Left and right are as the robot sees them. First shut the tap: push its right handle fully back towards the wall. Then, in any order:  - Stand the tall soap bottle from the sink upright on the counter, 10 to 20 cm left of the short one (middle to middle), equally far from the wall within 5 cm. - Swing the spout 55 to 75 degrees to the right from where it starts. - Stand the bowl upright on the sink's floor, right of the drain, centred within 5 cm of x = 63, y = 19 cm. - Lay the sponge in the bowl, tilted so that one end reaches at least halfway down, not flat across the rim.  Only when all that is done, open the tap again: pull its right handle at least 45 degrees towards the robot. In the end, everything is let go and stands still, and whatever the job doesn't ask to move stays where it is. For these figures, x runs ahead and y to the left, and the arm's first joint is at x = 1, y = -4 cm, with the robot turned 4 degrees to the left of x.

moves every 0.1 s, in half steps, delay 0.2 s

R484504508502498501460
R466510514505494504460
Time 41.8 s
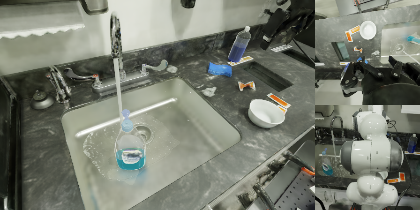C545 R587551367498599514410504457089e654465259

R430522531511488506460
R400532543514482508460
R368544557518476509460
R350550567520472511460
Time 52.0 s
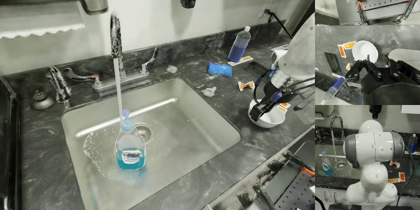C545 R595602346518596521419527448048e649464269

R495524506497500500462
R492514507499500502471
R492508507499500502481
R492506507500500500491
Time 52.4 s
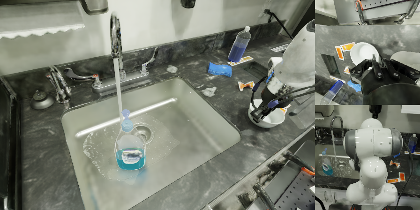C545 R596606346518596520419526448015e645463273

R492506507500500500494
R492508507500500500494
R492508507499500502494
R489488507
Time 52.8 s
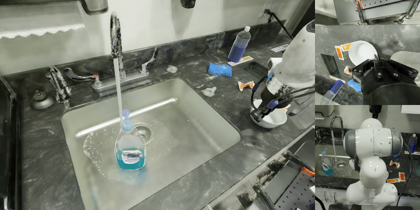C545 R596606346518596520419526448006e645463273

R485470506
R463438509
R441408510498496499494
R396410515497488498494
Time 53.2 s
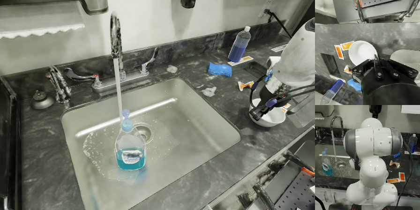C545 R594604348517596520418526449006e645463273

R360424516497480498494
R334450519496476499494
R321476524492474497494
R315492527492474494494
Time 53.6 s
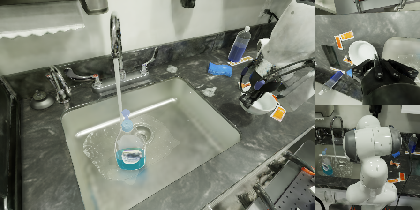C545 R580594351515596524420526446006e643463274

R312500532491474493494
R307502534491472493494
R307498538492472491494
R314512539493474492494
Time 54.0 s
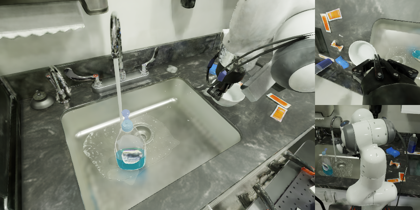C545 R550593356511596525428525436006e628466286

R319524538496474492494
R346562534496478492494
R370590529497480490494
R407618524499484492494
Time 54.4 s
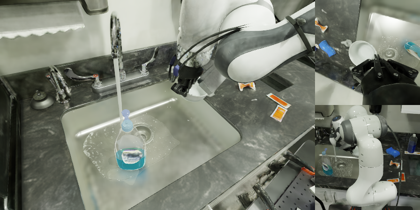C545 R527596360509597525434524429006e613473297

R434630519501488493494
R454634517501492496494
R465632515
R470616515
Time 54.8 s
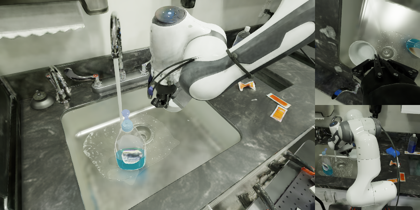C545 R515616362510597523440524424006e599486308

R470600515506498499494
R473572515508498499494
R474548513508498499494
R476524514508498499494
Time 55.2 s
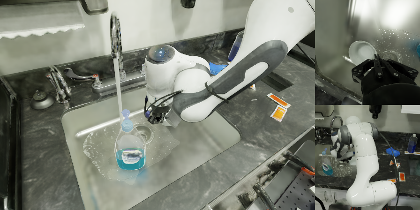C545 R513640362510597521441523423006e590498314

R480514512508498499494
R486510512506498499493
R488510508
R489508507
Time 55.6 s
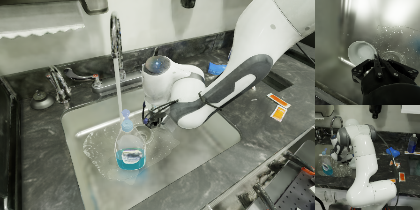C545 R512643363510597523440524423007e587502314

R489508507
R491508505
R491508505
R492508507
R491508505
R491508505504498498540
R491508505504498498540
R492508507504498498540
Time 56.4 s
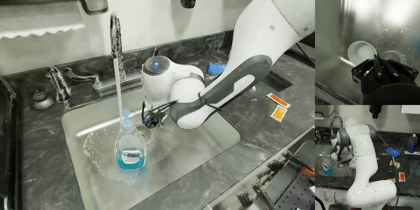C545 R512643363510597523440524424007e587503314

R491500505504498498540
R490468500503500500540
R492442491503500500540
R501402483500500500540
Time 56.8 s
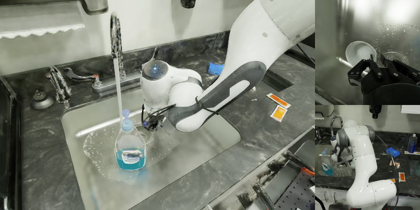C545 R510646364510596524441525423044e585504314

R514368473500500497535
R537332473494500495526
R559308470488496493518
R586298481483492492509
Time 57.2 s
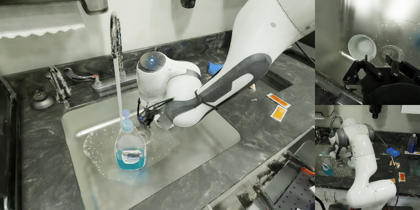C545 R506636365508596527441526424076e587500312

R606298495481488492500
R638326520479486491500
R661356535479484491500
R679406555479482491500
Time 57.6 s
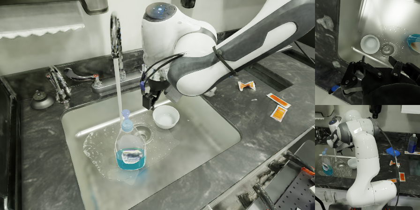C545 R513605368509597522443523421089e600485307

R687444564481482492500
R687474569479482494500
R684488574479482494500
R677494576481482495500
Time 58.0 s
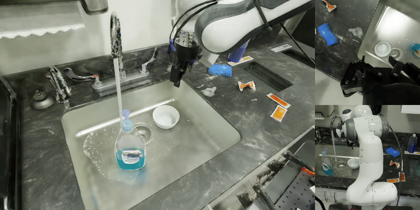C545 R533594381511598517448520417089e612477306

R671492577482482496500
R658492584481480498500
R644492591480478497500
R608494608477476497500
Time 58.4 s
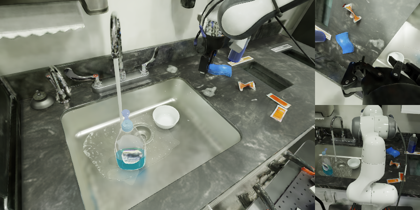C545 R559594398513598511454516413089e620476310

R573500627472476496500
R530508626472476496500
R501516621474476497500
R484518594476480499500
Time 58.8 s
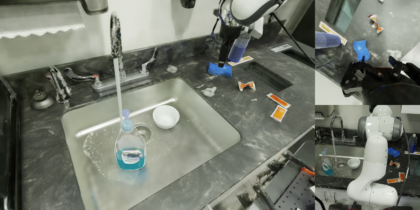C545 R578593416516599506463511408089e623479318

R478514569479484501500
R481506541482488504500
R488496518486492504500
R492490504489494507500
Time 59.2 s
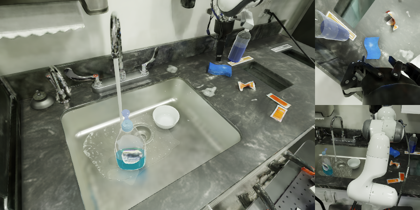C545 R578597432519598499471505404089e619491331

R495486493491496505500
R497486488491496505500
R498486486491496505500
R499488489492498507500
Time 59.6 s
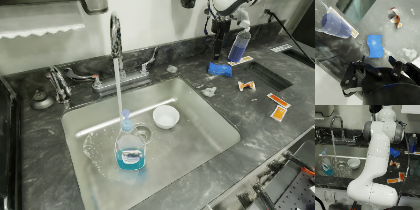C545 R577597434519598499472504404089e617495333

R501492493495498503500
R502496494
R501498496
R499500494
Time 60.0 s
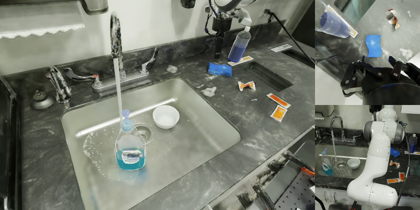C545 R577595433517598495473500404089e618495333

R498500496
hold
hold
hold
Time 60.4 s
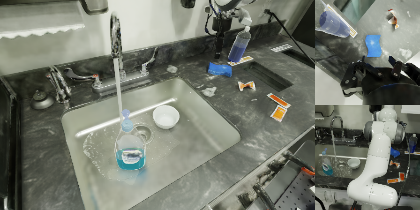C545 R576595433517598495473500404089e618495334

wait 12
R504518498
R506540499
R510570500
R509592505
R508590509
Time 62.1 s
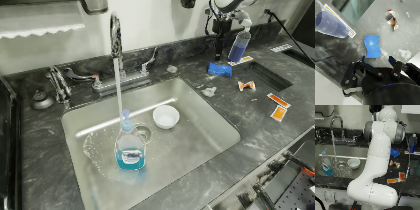C545 R577598431518598494474499404089e618495334

R506582512
R503562515
R502546517
R501530518
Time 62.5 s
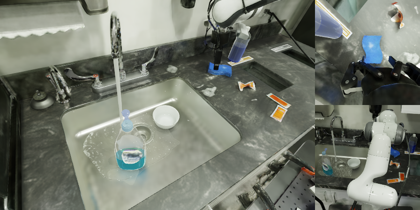C545 R579610429517598493474498404089e618497335

R498520519
R498514519
R498514519
R498514519
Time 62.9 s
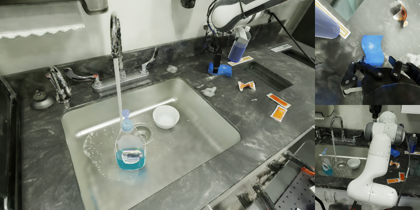C545 R579612429517598493473498404089e618498336

R498514519
R499512517
R500510513
R500504510
R497500508
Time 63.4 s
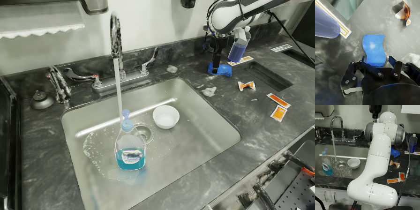C545 R579613431517598495473499404089e618498336

R495496506
R496496505
hold
hold
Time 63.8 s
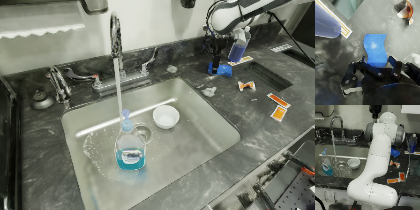C545 R579614432517598496473500404089e618499337

hold
R500500497
R501500496
R501500496
R501498496
R501498496
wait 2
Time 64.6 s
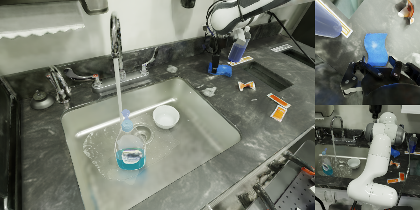C545 R579614432517598496473500404089e618499337

hold
hold
R500498500500500500460
R500498500500500500460
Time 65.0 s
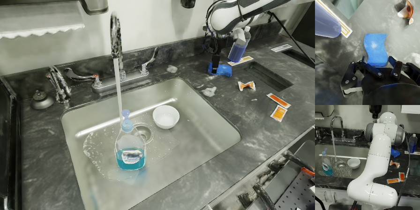C545 R579614432517598495473500404089e617499337

R500498500500500500460
R500500500499500502460
R497482498499500502460
R495466493500500500460
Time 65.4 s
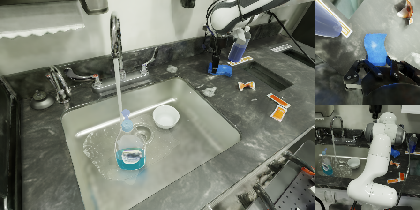C545 R579613432517598495473500404061e618499337

R472436478503504505460
R451412459505510509460
R416418423511522519490
R392438389516532525490
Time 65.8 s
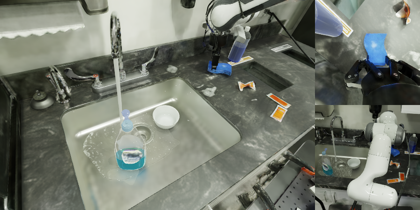C545 R576608432516599496472501404061e618497335

R376464364519540531490
R373482351521544535490
R378490348523546536490
R386490351523548536490
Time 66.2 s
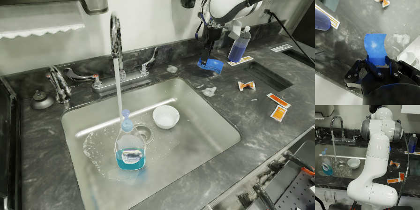C545 R555600419503600504456504410061e617488326

R392488353523548536490
R394486357521548537490
R398504371521544535490
R407522388522542530490
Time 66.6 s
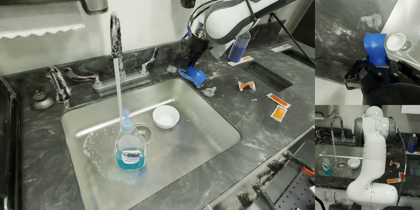C545 R532600399487598516436504423061e613481315

R424556419517534524490
R437584445514526518490
R455600477510516513490
R466606501507510508490
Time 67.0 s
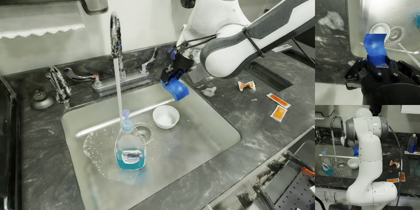C545 R518604384479594526424502435061e608481309

R478588515505506507490
R480564522506504505490
R486532524506502505490
R489512520505502504490
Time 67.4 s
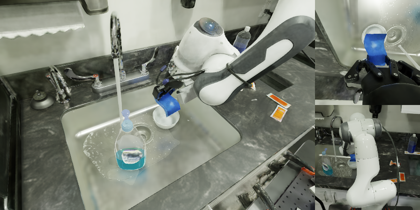C545 R513619380478593528421500439061e598487310

R493498515505502504490
R494492513505502504490
R498494512
R500496510
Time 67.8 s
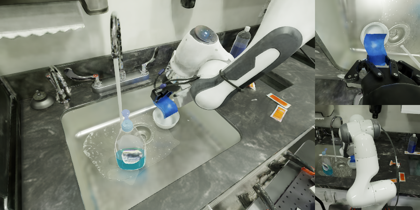C545 R512623382477593529421500439061e596491311

R501498506
hold
hold
hold
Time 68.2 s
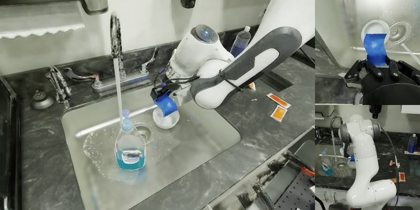C545 R512622383477592531420500440061e595491311

hold
R504500498
R504500498
hold
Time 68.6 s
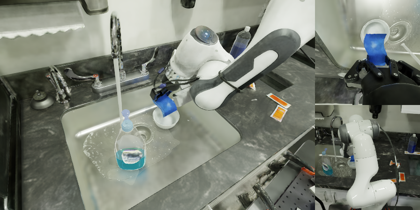C545 R511622383477592531420500440061e595491311

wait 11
R501512498
R501526498
R500546497
R497562498
R494564501
R492558504
R489546507
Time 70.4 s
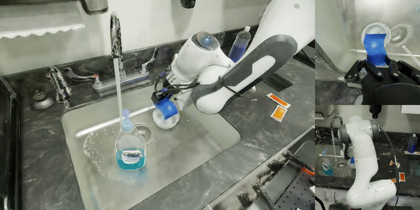C545 R513627382477592530420500440061e594493311

R487536510
R483524512
R483518512
R482514514
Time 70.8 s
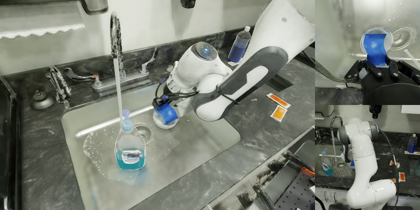C545 R514633380477593530420499439060e591496312

R483512512
R484512513
R484512513
R486512512
